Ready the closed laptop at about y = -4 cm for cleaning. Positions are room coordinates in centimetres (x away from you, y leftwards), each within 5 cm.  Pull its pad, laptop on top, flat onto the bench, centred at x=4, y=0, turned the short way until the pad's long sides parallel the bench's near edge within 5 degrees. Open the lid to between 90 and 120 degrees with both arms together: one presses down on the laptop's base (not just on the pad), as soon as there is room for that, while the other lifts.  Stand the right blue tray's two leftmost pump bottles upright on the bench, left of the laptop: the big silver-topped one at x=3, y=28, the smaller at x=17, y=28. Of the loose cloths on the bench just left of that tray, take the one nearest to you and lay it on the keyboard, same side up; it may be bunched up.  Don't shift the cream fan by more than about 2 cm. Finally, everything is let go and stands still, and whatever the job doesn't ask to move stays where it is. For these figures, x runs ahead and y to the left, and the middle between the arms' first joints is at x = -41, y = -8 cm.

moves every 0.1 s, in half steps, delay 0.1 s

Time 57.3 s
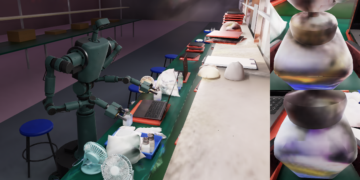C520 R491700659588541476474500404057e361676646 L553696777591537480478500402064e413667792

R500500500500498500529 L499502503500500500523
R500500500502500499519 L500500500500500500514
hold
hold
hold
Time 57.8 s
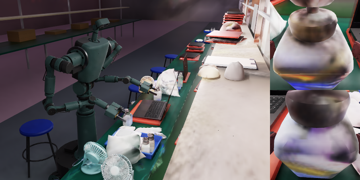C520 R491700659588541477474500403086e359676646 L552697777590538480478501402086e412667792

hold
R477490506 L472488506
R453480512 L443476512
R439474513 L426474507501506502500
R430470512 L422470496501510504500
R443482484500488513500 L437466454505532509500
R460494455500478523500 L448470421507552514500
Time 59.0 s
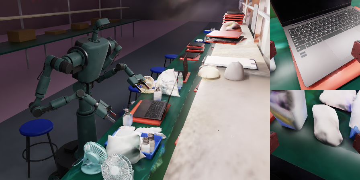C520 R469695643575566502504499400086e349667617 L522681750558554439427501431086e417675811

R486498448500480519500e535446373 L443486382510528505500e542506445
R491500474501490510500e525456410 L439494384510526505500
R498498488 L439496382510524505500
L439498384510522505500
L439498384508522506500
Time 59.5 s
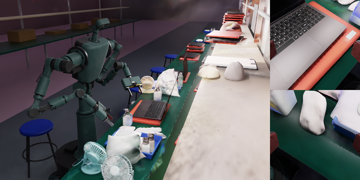C520 R466694633566575510515500401086e355659594 L505680718536564432411502455086e429677797

Re510488480 L439500384510526505500
Re510486475 L441498381510528505500e519466421
L450504382508518504500e505464430
L457510386503508503500
L468512405
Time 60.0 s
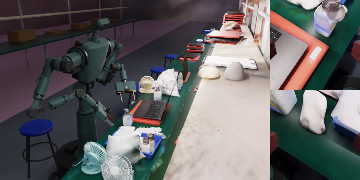C520 R466695633566575510515500401086e356658592 L490681686519571432404500474086e433670779

L477516423
L490508461
Re507494489 L497502492
Re507494489
hold
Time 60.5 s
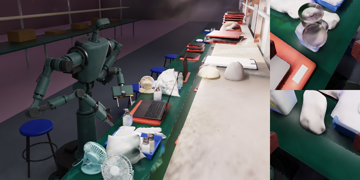C520 R466695633566575510515500401086e356657591 L485683673518571432403500475086e433666774

hold
hold
R506508506499510492492
R511518513500518483492
R511528519501526478500
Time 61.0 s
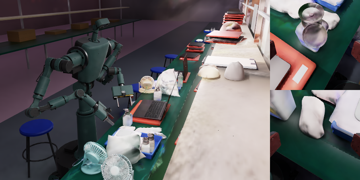C520 R468694634570571506510499400080e354659595 L486683673518571432403500475086e433666774

R512532523499532475500
R514528522499528475500 L507516485500498500500
R508514510500514487500e478510559 L507516485e508502499
R508514510500512489500 L508520480
R521520505500510489500 L512534468499498498500
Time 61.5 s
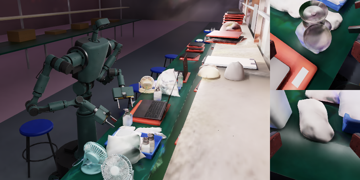C520 R471701638582556489487500401078e344665617 L487686670519571432404500474086e435666773

R514516504e509510514 L510522480e515502499
R519514500 L508522480
R527522499 L511532471
R516514498e518510498 L506518481e518500496
R516512498 L504518482
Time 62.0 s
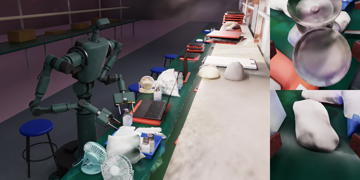C520 R476706638583554487484500401078e347669622 L489694664520571433404501473086e439666772

R527520497 L510530473
R518512498e517510500 L507516483e517498494
R519512500 L506516481
R513510500 L504514486
R504500499 L501502497
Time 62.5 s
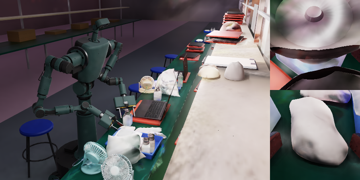C520 R480710638583554487485500401078e351671622 L491699658520571432404501473086e443666770

hold
hold
hold
R501500502500500500460 L500500500500500500460
R500500500500500500460 L500500500500500500460
R500500500500500500460 L500500500500500500464
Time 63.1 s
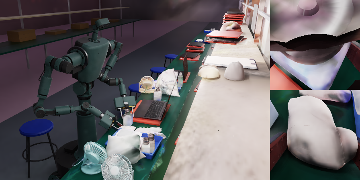C520 R481710638583554487485500401062e351671622 L491699658520571432404501473070e443666770

R500500500500500500460 L500500500500500500467
R500500500500500500460 L500500500500500500467
R500500500500500500460 L500500500500500500467
Re502500499 Le511504502
R497470503 L501468502
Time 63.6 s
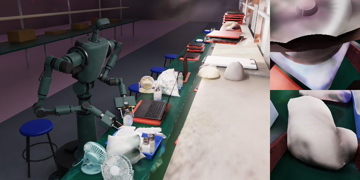C520 R481710638583554487485500401062e351671622 L491699658520571432404500472069e443666770

R492442507 L504438505
R494464506e501500497 L501460502e510496492
R500454506 L507448513
R502464506e511506502 L507456513e516498497
R503452509 L509444514
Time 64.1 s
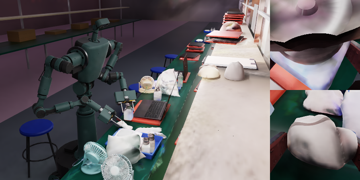C520 R480699639583554487485500401062e353672622 L492687661520571433404500472069e445665769

R515422514 L533436552500494500490
R528406518 L557446582500490500490
R553428541500492500490 L564466596500490500490
R574448565500486500490 L568478601500488500490
R585472578502482499490 L570480602501488502490
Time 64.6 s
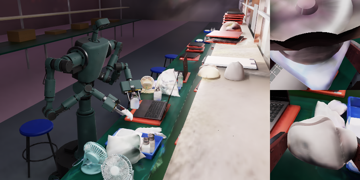C520 R488680646583554490488500401061e370678626 L505674679525571434406501466069e448666770

R590492587502480499490 L570480602500488500490
R592500590500478500490 L570480602500488500490e516506509
R594500590499478498490 L571480604500490500490e523502505
R593498588499478498490 L571480604500488500490
R593498588500478500490 L572480602500486500490
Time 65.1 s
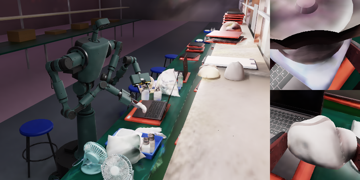C520 R513679670583555507508500400061e399679633 L524669708532571437411500455069e453669774

R592498590500478500490 L573480604500480500490
R592500590500478500490e602464506 L573480604500474500490
R586498582500480500490e596458502 L573482604499466498490
R580496576499482498490 L574484605499462498490
R563498563499486498490 L572486606500460500490
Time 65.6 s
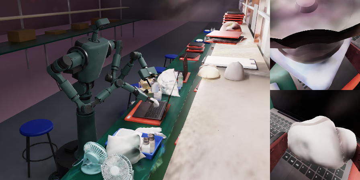C520 R537679693580555523528500404061e424672636 L544664737546571447424500435069e463668776

R551502548500490500490 L574486607500456500490
R521520522500494500490e521486495 L579488602499452498490
R496538499e491504482 L581490596499450498490
R472542482 L598502567500460500490
R456540471 L615512538500470500490
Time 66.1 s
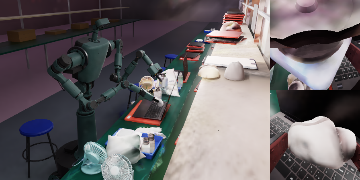C520 R543684701579554529535500406061e431668637 L565663764564572471458500409069e471667778

R455546469 L605532514499474498490
R456552471 L592548495499478498490
R464554477e458516470 L555562493500488500490
R473554484e467512478 L525570498
R484542491 L508570499
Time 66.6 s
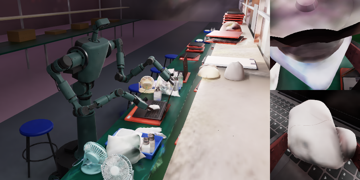C520 R533697694579555529534500406061e418674631 L588675766569571483476501403069e478667781

R492530496 L502570499
R497520499 L500568500
R500512500 L500568500
R500504500 L502550499
L500534500
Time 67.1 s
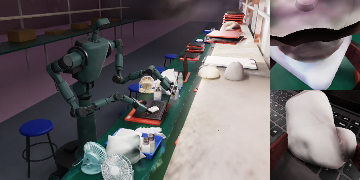C520 R531702693579554529535500406061e415675630 L588694766568571484476501403069e472672786

L502522499
L502516499
L502506499
hold
L502496499
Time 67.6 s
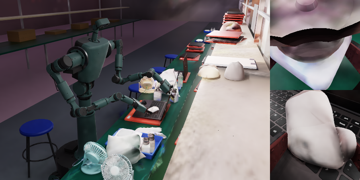C520 R531703693579554529535500406061e415675630 L588699766568571484476501403069e470673788

L502496499
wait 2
R500502500500500500526 L502498499500500500518
R500502500500500500526 L500500500500500500518
R500500500500500500519 L500500500500500500512
hold
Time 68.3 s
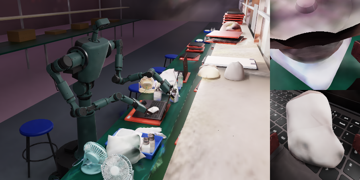C520 R531703693579554529535500406085e415675630 L588699766568571484476501403086e470673788

hold
hold
hold
R480476492 L484476503
R461454486 L470454506
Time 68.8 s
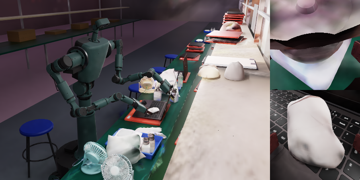C520 R531702693579554529534500406086e414675629 L588698767569571484476501403086e470673788

R451444481 L465444508
R444440475 L460442508
R430442463 L463426505
R418448449 L466416499
R429460451 L471426496
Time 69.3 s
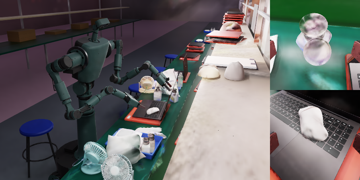C520 R515687686579554529535500406086e406676622 L578681768568571484476501403086e468671783

R441470459e465492449 L478434493
R469482479e486492467 L490466497
R492494494 L500492500
hold
hold
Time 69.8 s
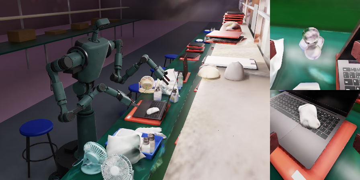C520 R505681679579554529534500406086e399675614 L575670767569571484476501403086e470668778

hold
hold
hold
hold
hold
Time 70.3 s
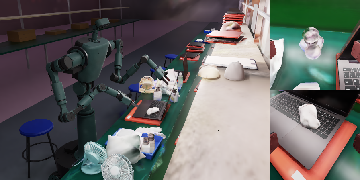C520 R505681679579554529534500406086e399675614 L575670767569571484476501403086e470668778

hold
hold
hold
hold
hold
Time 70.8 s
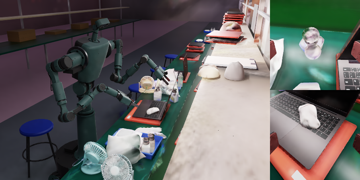C520 R505681679579554529534500406086e399675614 L575670767569571484476501403086e470668778

done
